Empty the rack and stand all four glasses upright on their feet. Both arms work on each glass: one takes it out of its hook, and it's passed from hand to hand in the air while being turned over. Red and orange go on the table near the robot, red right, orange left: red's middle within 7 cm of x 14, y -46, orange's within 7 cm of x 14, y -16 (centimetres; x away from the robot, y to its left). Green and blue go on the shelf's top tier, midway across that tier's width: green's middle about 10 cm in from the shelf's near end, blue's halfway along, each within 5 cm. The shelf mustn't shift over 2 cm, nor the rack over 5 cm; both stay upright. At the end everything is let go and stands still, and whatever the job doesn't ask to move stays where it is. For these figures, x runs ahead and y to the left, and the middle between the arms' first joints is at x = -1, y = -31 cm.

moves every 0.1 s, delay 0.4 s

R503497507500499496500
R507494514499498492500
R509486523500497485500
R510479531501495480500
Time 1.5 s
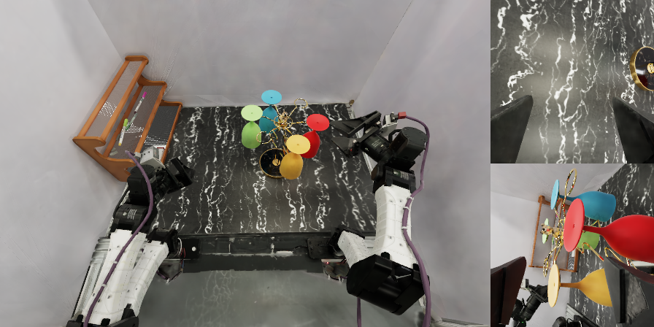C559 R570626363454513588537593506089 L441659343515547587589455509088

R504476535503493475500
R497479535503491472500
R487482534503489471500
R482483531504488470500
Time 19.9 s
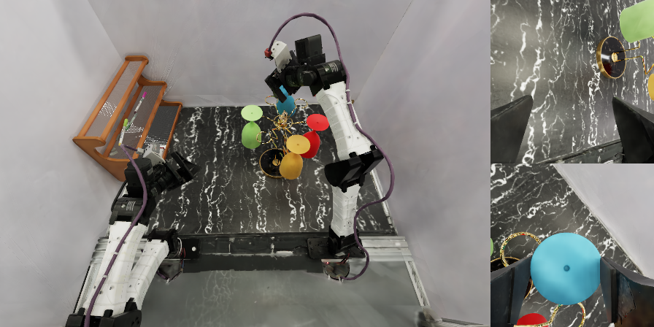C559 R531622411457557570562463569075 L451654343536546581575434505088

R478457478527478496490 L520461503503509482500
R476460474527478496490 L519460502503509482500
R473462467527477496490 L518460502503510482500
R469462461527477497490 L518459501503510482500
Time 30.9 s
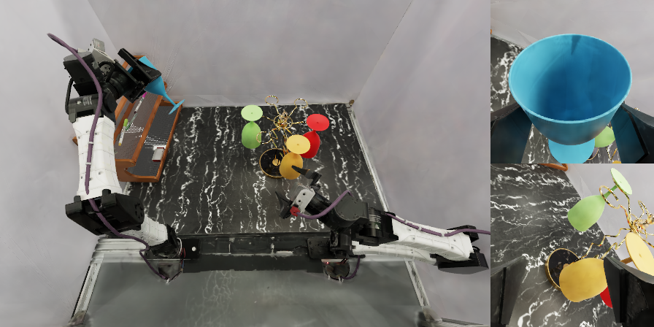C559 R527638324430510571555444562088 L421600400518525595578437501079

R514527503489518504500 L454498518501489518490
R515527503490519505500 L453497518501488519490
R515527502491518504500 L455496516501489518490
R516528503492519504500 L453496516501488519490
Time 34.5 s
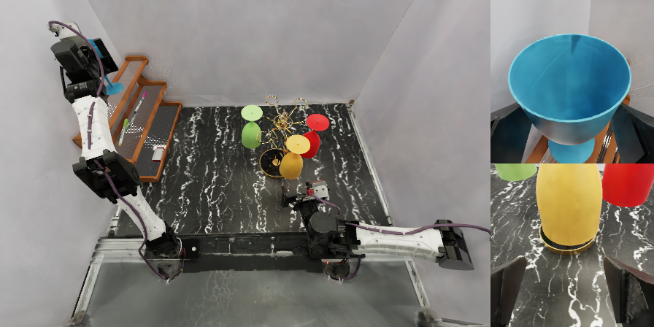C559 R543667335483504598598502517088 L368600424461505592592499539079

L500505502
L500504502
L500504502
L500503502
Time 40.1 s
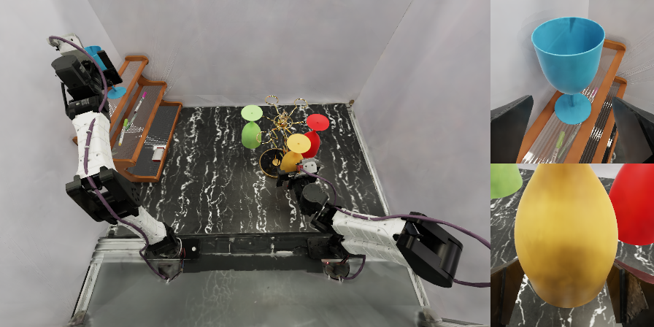C559 R541669355484506598599498516088 L374602410461504592592499539088

hold
hold
hold
R500500500500500501474
R500500500500500501474
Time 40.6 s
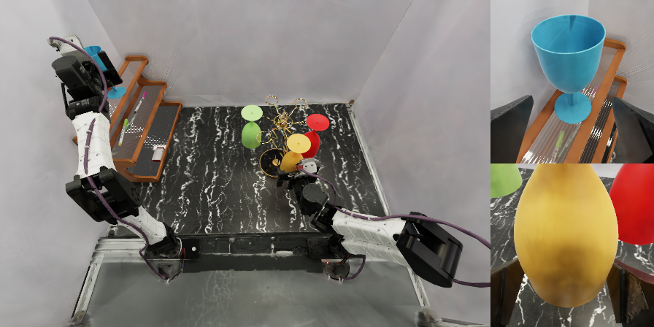C559 R541669355484506598599498516088 L374602410461505592592498539088

R500500500500500501479
R499500500500500501479
R500500500500500501479
hold
hold
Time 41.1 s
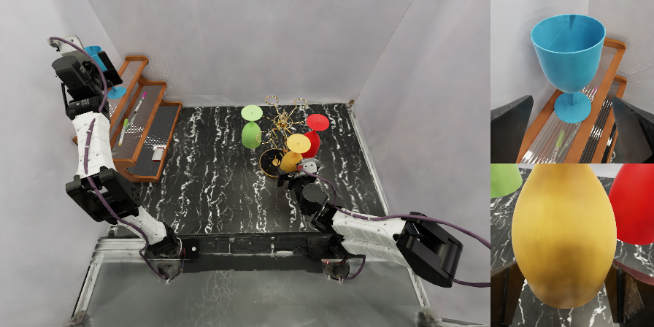C559 R541669355484506598599498517084 L374602410461505592592498539088

R499498500
R499497499499500500490
R498495497497500500490
R498493495494500500490
R498493493492500501490
R498495491491501501490
R499501489489501499490
R500505488487501498490
R502503488487502498490
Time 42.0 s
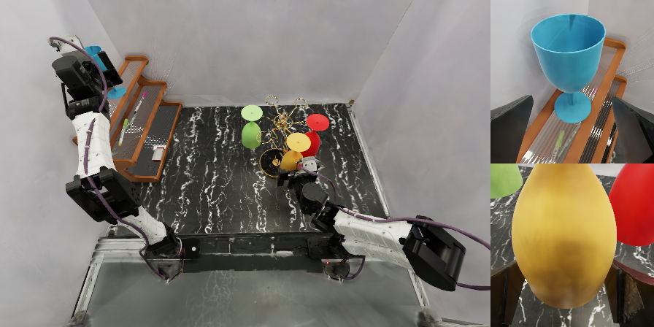C559 R540665355483509598599500517084 L374602410461505592592498539088

R503501487487503499490
R502501486486503499490
R503501486486503499490
R504501487485503499490
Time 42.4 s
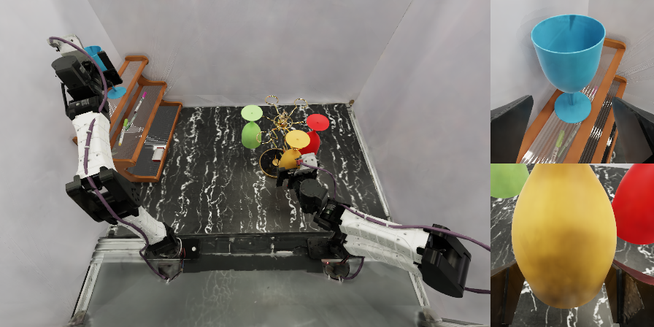C559 R539665352482518597598501518084 L374602410461505592592498539088

R504501487485503499490
R503503489488502499490
R502504491492501499490
R502507493495501499490
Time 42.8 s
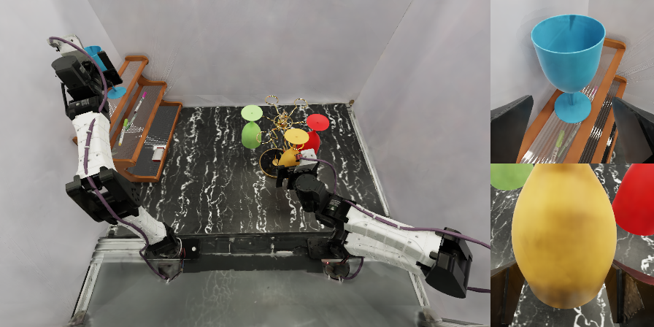C559 R538663349483529594598504517084 L374602410461505592592498539088

R501506495497500499490
R499502497
R499500498
R498499499
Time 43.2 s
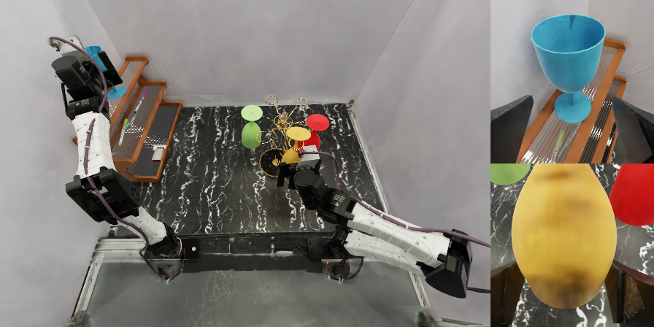C559 R539662347484537591599506515084 L374602410461505592592498539088

hold
R499498500
R500498501
hold
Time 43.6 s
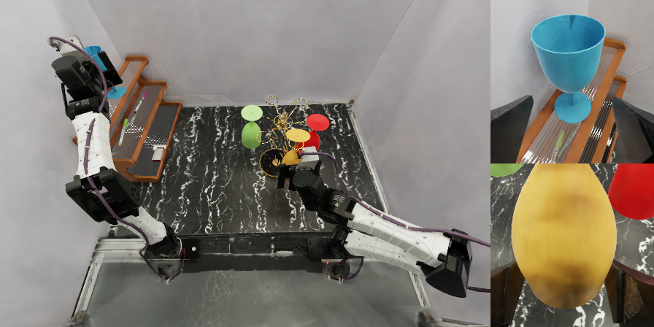C559 R539663346484539591599505515084 L374602410461505592592498539088

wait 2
R499499502
R498499504
R496498507
R495498510
R493497511
R493496511
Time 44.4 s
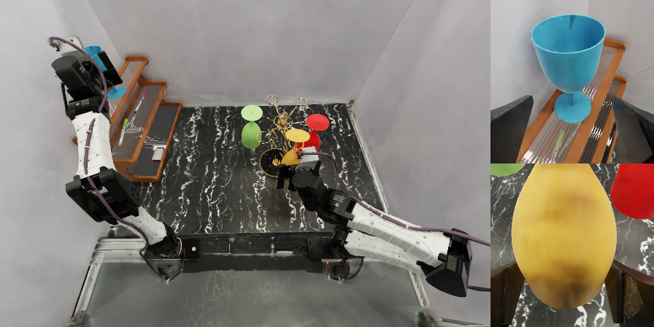C559 R538663346484539591599505515084 L374602410461505592592498539088

R493495511
R494494511
R494493511
R494494511
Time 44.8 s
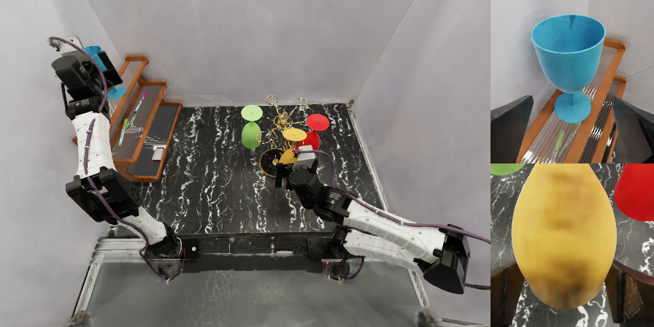C559 R537664348485540590599505515084 L374602410461505592592498539088

R493494511
R492495510
R490494507
R489494504
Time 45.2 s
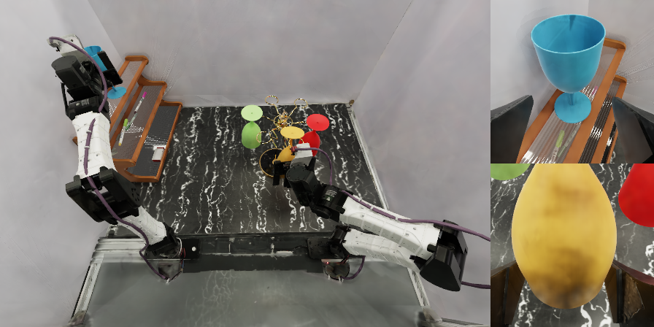C559 R535664350485540590599505514084 L374602410461505592592498539088

R488494500
R488493497
R490493495503501502490
R495494495502503501490
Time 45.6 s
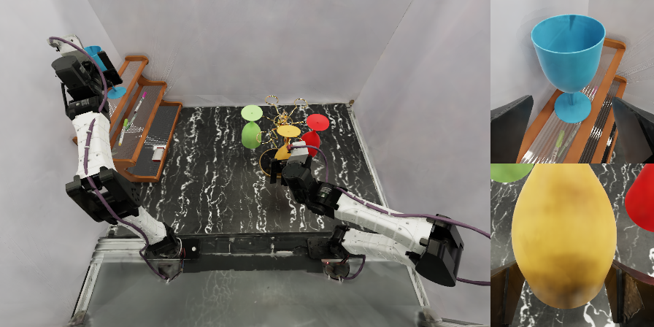C559 R532665352485542590599504515084 L374602410461505592592498539088

R499495496502504501490
R502497495502504500490
R504500494501504499490
R505501493501504499490
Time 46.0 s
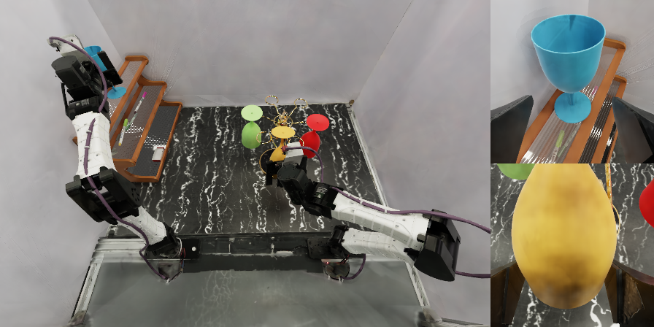C559 R528663350482540590598505518084 L374602410461505592592498539088

R506500496501504499490
R507499499501504499490
R508499501501503499490
R507498501502503499490
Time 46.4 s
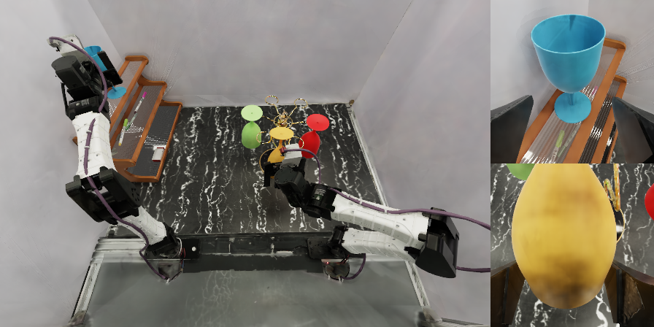C559 R527663348482540590598506517084 L374602410461505592592498539088

R506498501502503499490
R506498501502503500490
R506498501
R504499500
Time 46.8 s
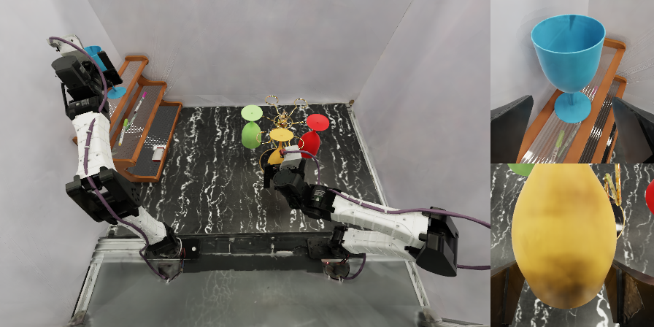C559 R527664347482540590598505517084 L374602410461505592592498539088

R503501500
R502503499
R501504499
R501504499
